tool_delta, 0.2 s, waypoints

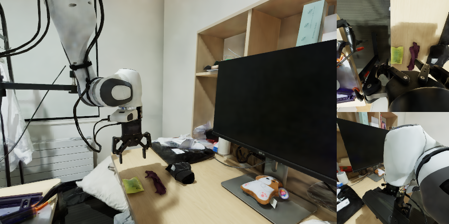R -133 287 606, 3 100 0, 89 -3 45, 87. Camera 387, 0 15 99, 100 -2 0

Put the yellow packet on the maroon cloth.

R501494496503501500501
